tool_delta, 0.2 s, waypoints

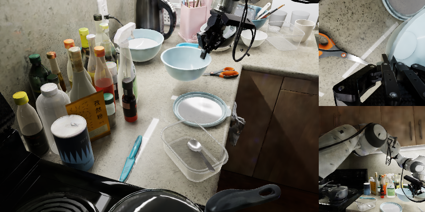R 169 477 935, -29 95 -15, -83 -32 -46, 8. Camera 593, 0 61 79, 100 0 0

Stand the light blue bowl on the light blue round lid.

R556509501501501501492
